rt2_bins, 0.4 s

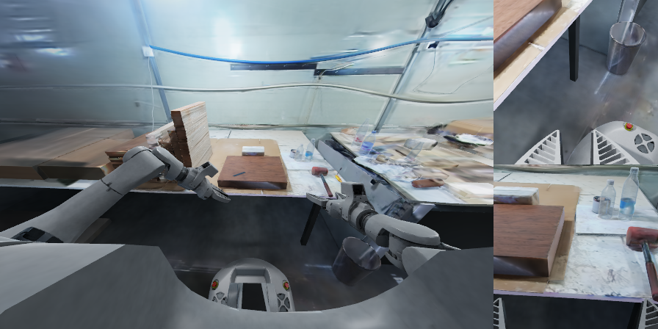R 227 -307 200, 90 0 -44, 1 -100 3, 119. L 256 130 148, 29 -57 -77, -89 -47 0, 27. Base. Camera -234 27 631, 86 0 -51, 1 -100 0

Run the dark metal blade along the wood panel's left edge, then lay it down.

0 128 128 128 128 128 128 2 128 128 128 128 128 128 199 144 128 129
